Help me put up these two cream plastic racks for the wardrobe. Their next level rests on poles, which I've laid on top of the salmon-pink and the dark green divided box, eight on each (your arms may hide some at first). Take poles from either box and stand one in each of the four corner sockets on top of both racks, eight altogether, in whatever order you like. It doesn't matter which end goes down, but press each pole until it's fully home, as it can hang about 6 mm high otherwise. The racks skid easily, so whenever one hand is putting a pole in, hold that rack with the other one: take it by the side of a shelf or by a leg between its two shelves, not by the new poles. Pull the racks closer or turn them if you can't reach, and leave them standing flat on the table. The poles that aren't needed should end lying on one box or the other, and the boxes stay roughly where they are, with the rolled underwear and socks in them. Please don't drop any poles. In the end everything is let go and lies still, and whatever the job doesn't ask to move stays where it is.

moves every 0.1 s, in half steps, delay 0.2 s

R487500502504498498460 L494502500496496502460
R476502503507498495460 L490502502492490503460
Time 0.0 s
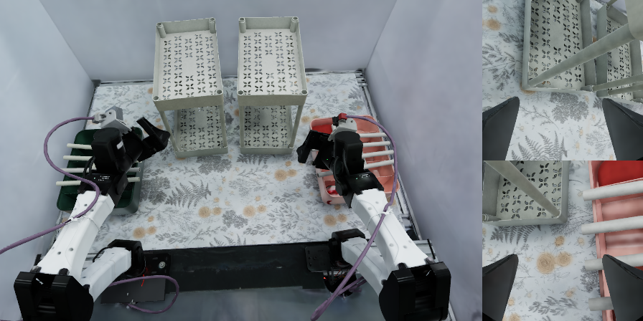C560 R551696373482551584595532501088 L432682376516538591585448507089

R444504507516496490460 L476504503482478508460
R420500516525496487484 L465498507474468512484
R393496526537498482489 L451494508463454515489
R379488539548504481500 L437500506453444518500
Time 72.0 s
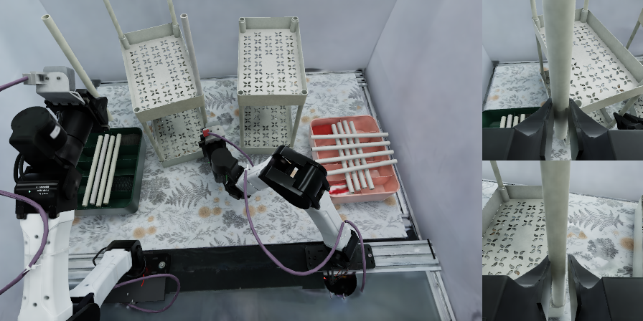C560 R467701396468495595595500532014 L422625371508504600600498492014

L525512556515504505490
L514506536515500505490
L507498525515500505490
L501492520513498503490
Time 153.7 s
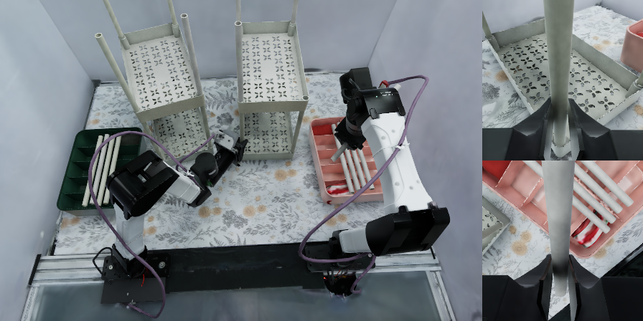C560 R571671364532585541575504434014 L498703389555494583583500445015

R492388530554436462490 L497496503
R485386532559438466490 L497496503
R476388534563438470490 L497496503
R464392535563438473490 L497496503
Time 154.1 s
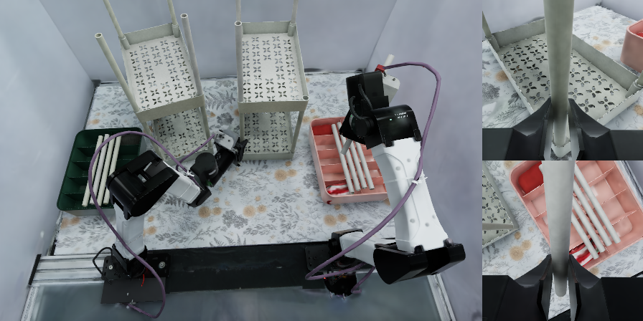C560 R570656365527567569592504460014 L498703389555494583583500445015

R450396536562436480490 L497496503
R439394540564436484490
R430392545567434489490
R425390547571434495490
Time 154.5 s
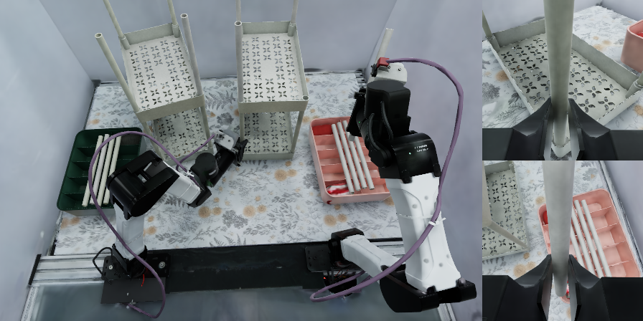C560 R566641366511542590599503487014 L498703389555494583584500445015

R420392555569438499490
R412394562567442502490
R402414577557450502490
R401432587548460502490
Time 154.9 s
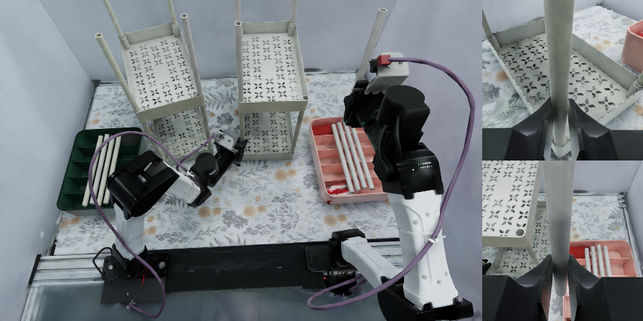C560 R557628371487516598599504513014 L498703389555494584584500445015

R410472592533472499490
R423502586520480499490
R445520564515488497490
R459526547513494498490
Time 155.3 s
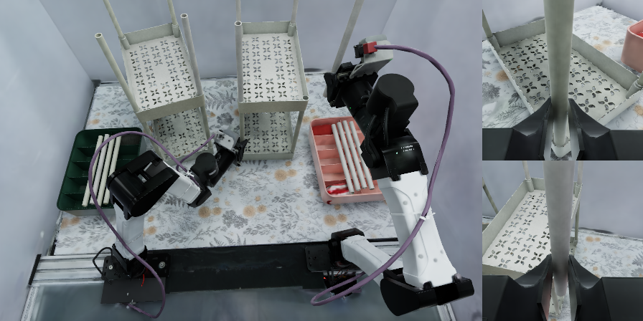C560 R545625384472504596596503528014 L498703389555494584584500445015

R476512524514496499490
R481504518514498499490
R490500515513498498490
R491500513510498498490
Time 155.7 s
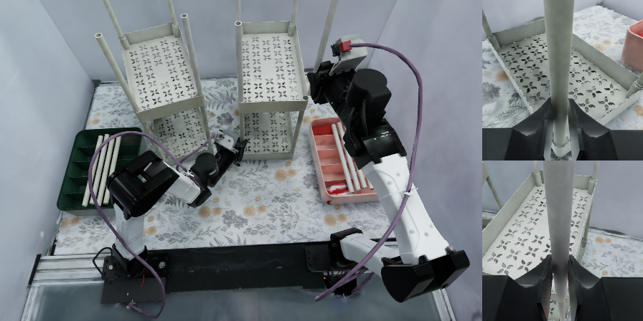C560 R540630389469505595595503531014 L498703389555495584584500445015

R492498509510498498490
R492496509510498498490
R493496508510498498490
R493498508510498498490
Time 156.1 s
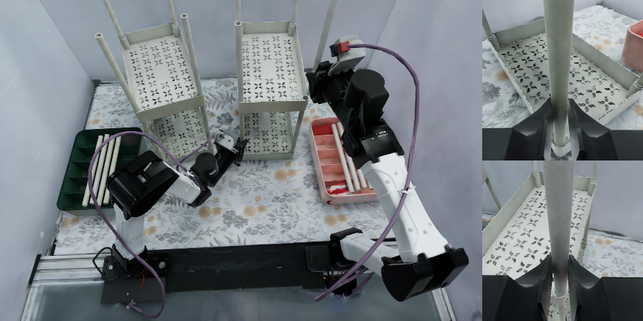C560 R540631390470504595595503530014 L498703389555495584584500445015

R492498506510498498490
R495494503507498498490
R496488502506498500490
R500488500
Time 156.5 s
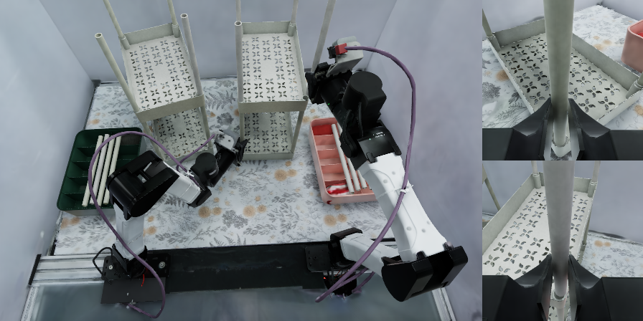C560 R539632390469502595595501531014 L498703389555495584584500445015

R500494500
hold
hold
hold
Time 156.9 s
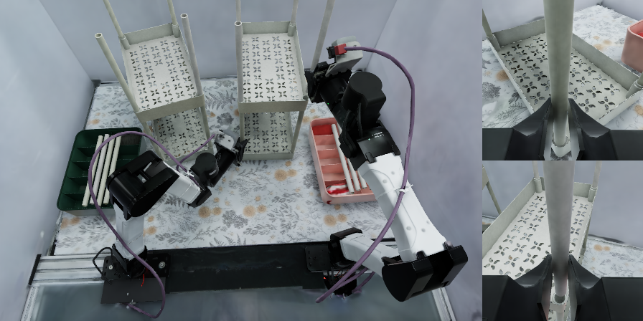C560 R539631391469500595595500531014 L498703389555495584584500445015

R496506499498498499490
R493512499497496500490
R493522499
R496532499
R496544499
R497544497
R498532493
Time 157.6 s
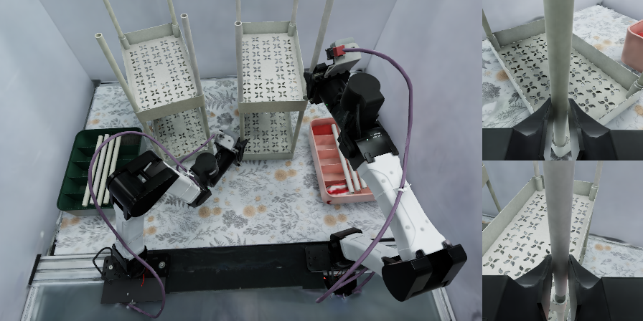C560 R538636391468503595595500532014 L498703389555495584584500445015

R499520492
R501528493
R498536496
R500546497
